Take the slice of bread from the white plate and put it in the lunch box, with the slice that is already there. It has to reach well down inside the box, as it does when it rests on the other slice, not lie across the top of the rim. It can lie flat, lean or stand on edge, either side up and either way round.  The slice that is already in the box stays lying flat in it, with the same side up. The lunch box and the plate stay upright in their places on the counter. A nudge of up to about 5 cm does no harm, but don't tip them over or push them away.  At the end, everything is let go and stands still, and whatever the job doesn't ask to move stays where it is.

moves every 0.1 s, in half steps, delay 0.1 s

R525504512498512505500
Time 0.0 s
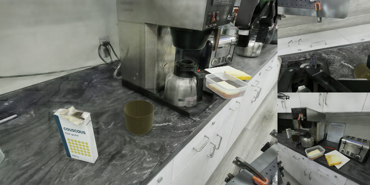C530 R569530353501600494418497443088e667468289

R549510525494526513500
R571514539493536517500
R581516544493542522500
R579520544495542523494
R577522543496542525494
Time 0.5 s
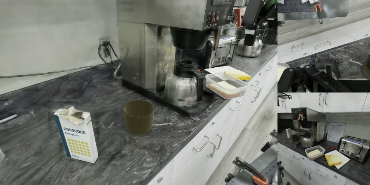C530 R579532360494599490411490456087e670471285

R571526545497538522493
R568530548499536522500
R563532552500532519500
R562534557502530516500
R564536560503526514500
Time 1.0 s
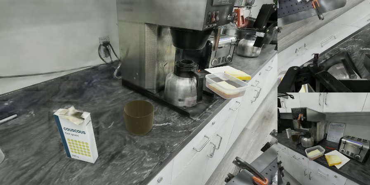C530 R592537369480597489405478478080e673478277

R566538566504524511500
R564540569503520509493
R562542569505518509493
R561542572505516507493
R560544574502514506500
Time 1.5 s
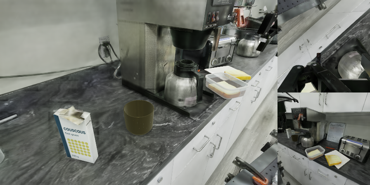C530 R602544381471596494405471493072e670479274

R557546578501512504500
R556550580501512504500
R554552581501512504495
R554554581501512502495
R554554581501510502494
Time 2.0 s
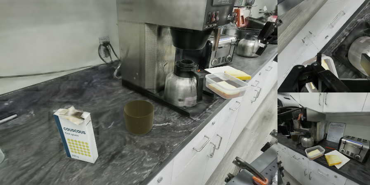C530 R611551394466594499406466502068e667474279

R554554581501510502500
R554554581501510502500
R554554583501510502500
R553552585499510503495
R549552587499512503495
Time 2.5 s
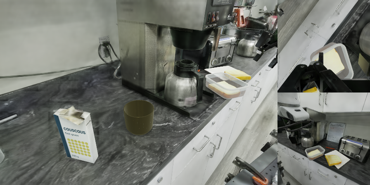C530 R620561406463593503408463509064e664466290

R546552590499512504494
R540552590500514506500
R536552591501516508500
R536552591501516510500
R538554590501518510495
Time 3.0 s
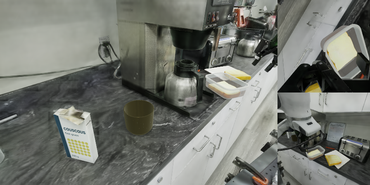C530 R628570420460591508411459518058e661460306

R541554592502520512495
R543556591505526513495
R545556592507530513500
R546556588509536514500
R548554583510540516500
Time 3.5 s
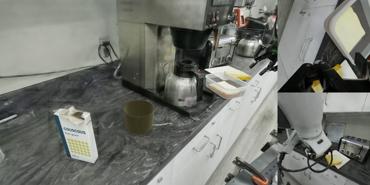C530 R634579433452586518421448532052e657457323

R547546573512542517500
R546540564514544516500
R544532554516544516500
R542526547517544513500
R532516536513530508500
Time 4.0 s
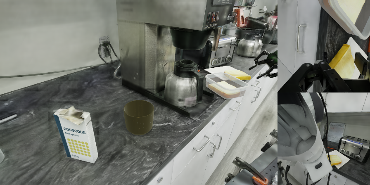C530 R641587443448576539441435548052e651457336

R530512530513530508500
R527510529513532508500
R523508524513528506500
R525508517515528505500
R523508511517532507500
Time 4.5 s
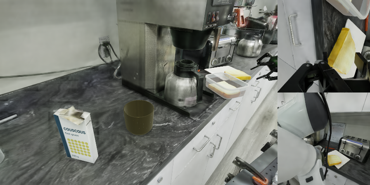C530 R646588448452568556457427553052e649458340

R521506505515528507500
R522506503515530507500
R523504505518532509500
R519502506517528507500
R514502504512518504500
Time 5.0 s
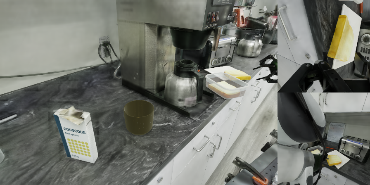C530 R649589449462560570472420553052e648458341

R511500502507508502500
R508498504506504500500
R508498504
R506498504
R505500502
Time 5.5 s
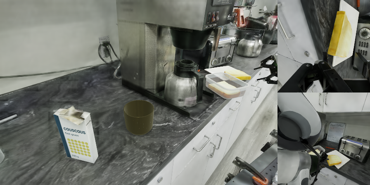C530 R650589449465557574476418552052e648458341

R504502501
hold
hold
hold
hold
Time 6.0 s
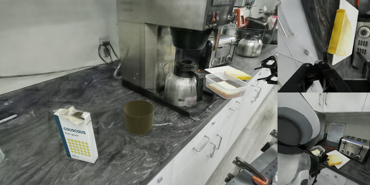C530 R651589449465556575476417551052e648458342

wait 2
R490512508505502502500
R480526515508504506500
R473540520510504505500
R469552521510504505500
R469550526507502502500
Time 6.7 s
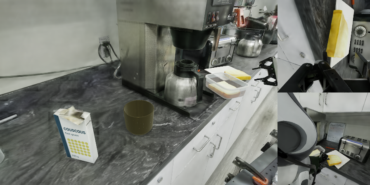C530 R648591452466550580481413546052e644459346

R470544530
R473532533
R476518540
R475510543
R475508543
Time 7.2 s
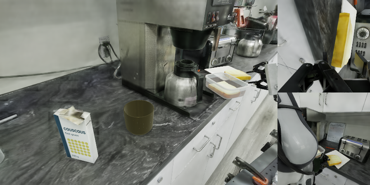C530 R645596456466547582481412543052e636463356

R472508542
R472510542
R477510531496500506500
R480510522495500504500
R483508512495500504500
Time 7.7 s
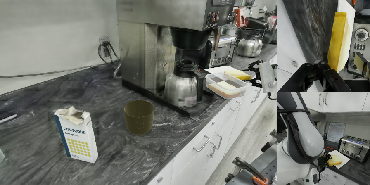C530 R643597462466546582479411541052e632465359

R484506510496500506500
R486504507496502506500
R486504507496502506500
R487504505495500504500
R491504503
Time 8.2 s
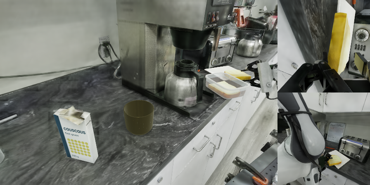C530 R642597463466546582481411542052e631465361

R496504501496500501460
R500502500497500499460
R502502499497500499460
R501500497497500499460
R501498497500500500469
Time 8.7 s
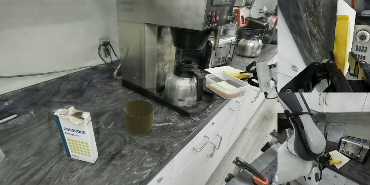C530 R641598464466547581482412543026e630466361

R499498498500500500478
R499498496500500500484
R500500494500500500485
R500500494500500500485
R500502494
R500502494
R500502494
R500502494
R499482496
R500462500
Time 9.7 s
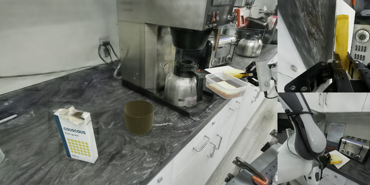C530 R641597464466547582482412543015e631465360

R497440497497488499490
R494420496497478499490
R492406494497470499490
R487400494497466499487
R479404488497462499489
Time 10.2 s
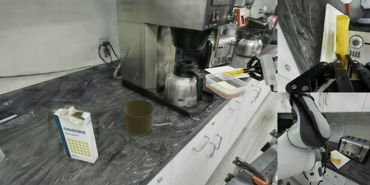C530 R639589463458551575475414544010e637462353

R470408487497462499490
R463412485497460499490
R457416485497460497490
R452420485497460497490
R450422484497460497490
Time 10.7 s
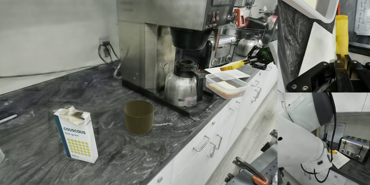C530 R632576459442556559461417539009e647458341

R463440490497472499490
R477458495498484501490
R489476500499492503490
R494486500
R496490501
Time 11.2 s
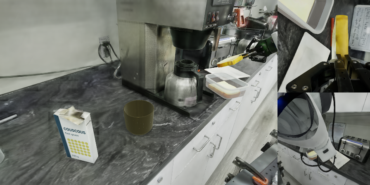C530 R627569457436558550454419535009e651457335

R496488501
R496488501
R497488503
R498492501
R500496500
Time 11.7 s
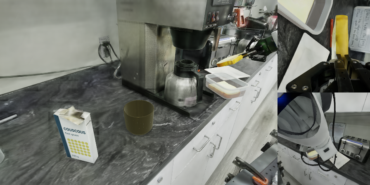C530 R627568457435558549454419535009e651457335

hold
hold
hold
hold
R487488481487506500490
R476478462475512502490
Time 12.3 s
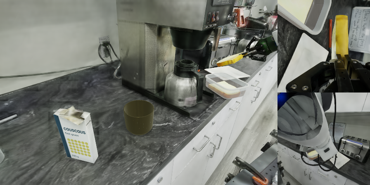C530 R627568457434558548454418535009e652457334

R467466448465518502490
R461458437463522502490
R464456432463526502490
R465460430463526502490
R479474446475520500490
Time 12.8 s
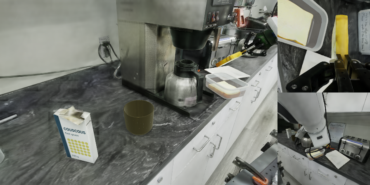C530 R620562449438568539459430558009e656457324

R483482451477520500490
R485490457478520499490
R483492457476518498490
R486496467482514498490
R488496470485512499490
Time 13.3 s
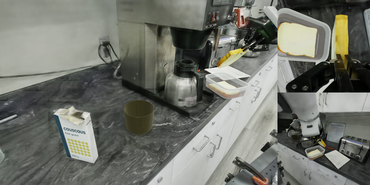C530 R616557442443574534466440572009e657458313

R488498472485510501490
R488498472485508501490
R488498472487506500490
R486496473487506500490
R486496473487506500490
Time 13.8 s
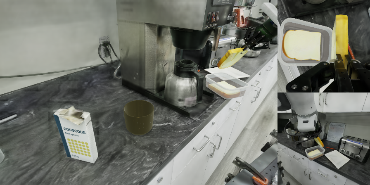C530 R614556438446578531469447579009e656458310

R487496475488506502490
R491500480492504503490
R495502485494502502490
R497504486
R496506489
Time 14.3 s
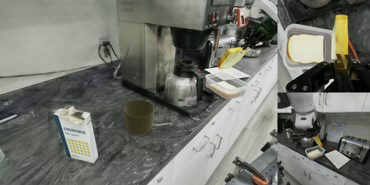C530 R613555436447579529472451582009e655458308

R497504491
R497504491
R497504492
R498502494
R499500496
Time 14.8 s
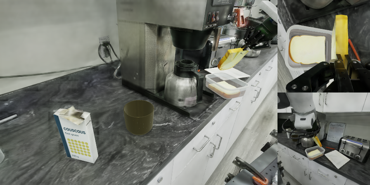C530 R612555435446580528472452583009e655458307

hold
hold
hold
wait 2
R495526510506502504490
R492552520513504506490
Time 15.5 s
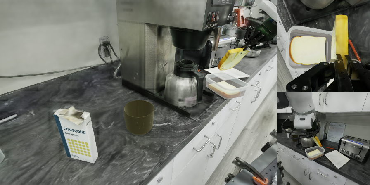C530 R612555435446579528472452583009e655458307

R493550522513502506490
R496564525511500502490
R497566529509500501490
R499554528508500499490
R501554527508500497490
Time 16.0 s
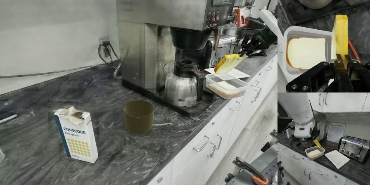C530 R611563436443575532476447581009e656458312

R502550525507500495490
R504546524505500496490
R506536523505500496490
R506532523505502496490
R505528526505502496490
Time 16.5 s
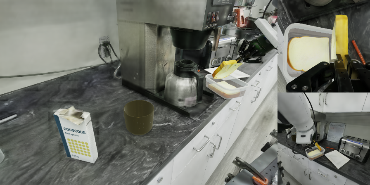C530 R610570436442575532476446581009e655457318

R505528526505500496490
R505530526504500494490
R507532527506500494490
R507530527506502494490
R507524525504502494490
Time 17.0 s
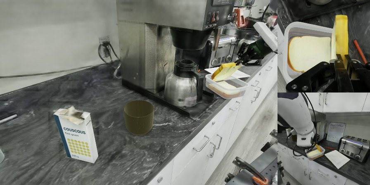C530 R610573436442574532476446581009e654457321

R509520525504502494490
R509514525504500494490
R508512523507500495490
R508512523507500495490
R507512521505500496490
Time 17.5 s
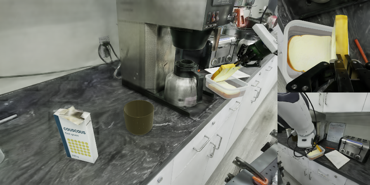C530 R610574437442575533476446581009e653456323

R506512517502500495490
R505510513
R501506508
R499502504
hold
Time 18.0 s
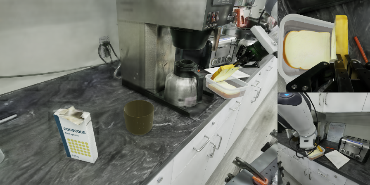C530 R611576440444575534475445580009e652456326

R501496497
R501496497
R501496496
R501496496
R499496496
R499496496
R499496496
R499496496
R499496496
R501496496
R501498496
R501500496
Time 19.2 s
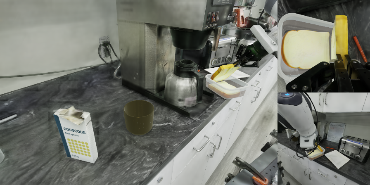C530 R611575440444575534475445580009e652456326

R501502496
R501502496
hold
hold
hold
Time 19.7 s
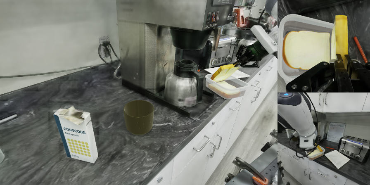C530 R610576439443575534475445580009e652456326

hold
R501504504500500500540
R500508506500500500540
R498512507500500500540
R497514510500500500533
R499530503500500500524
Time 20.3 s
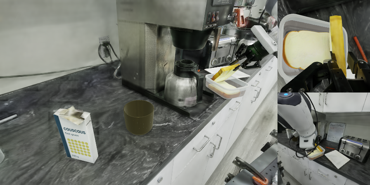C530 R611576440443575534475445580032e652456326

R502546495499500498515
R505558485499500498506
R507564483
R508562480
R509560482
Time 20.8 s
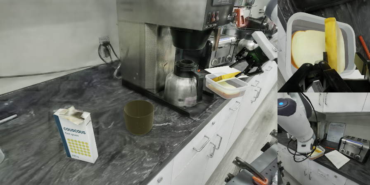C530 R611582436443574535477445580052e651456328

R509542478
R509526471
R511508466
R514496461
R523470462
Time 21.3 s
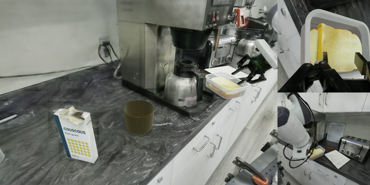C530 R613588431444575534476446581052e650456328

R530450466
R527428476501500496500
R519416483498502494500
R504412488495502491500
R494414489492502488500
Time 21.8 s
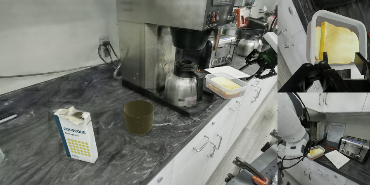C530 R618579427446578533473447580052e656457315

R490420491489502487500
R491424493488502485500
R494448496490502491500
R497470499492502494500
R499490498493500498500
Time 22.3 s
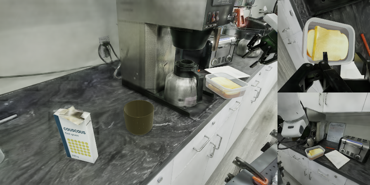C530 R617565426453582531469451582052e654460300

R499500498493500498500
R498502501493500498500
R496502501494500500500
R497502503
R498502505
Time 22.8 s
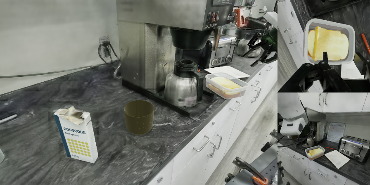C530 R617564426453583530469453583052e653460299

R499504504
R501504504
R501504504
hold
hold
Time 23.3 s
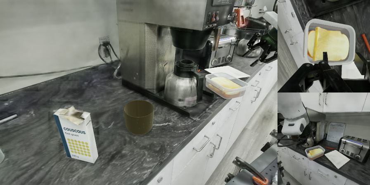C530 R617564426453583529469454583052e653460300

hold
hold
hold
hold
hold
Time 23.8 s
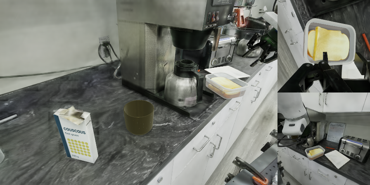C530 R617564426453584529469454584052e653460301

hold
hold
hold
hold
hold
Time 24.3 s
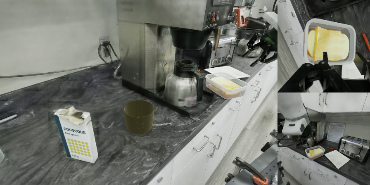C530 R617564426453584529469454584052e653460301

hold
hold
hold
